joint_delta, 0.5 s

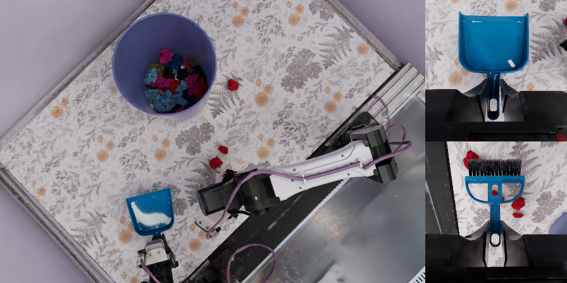R joints 63 113 103 -67 -10 -34, 175 61 136, -4 29 -96, 99 15 1, 18. L joints 31 40 25 -37 45 48, 209 315 97, 73 -38 -56, -50 -86 -7, 21. Camera 271 37 970, 3 -3 -100, -70 -72 0

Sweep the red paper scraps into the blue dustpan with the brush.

R563604668416511489482 L613467464419565573479
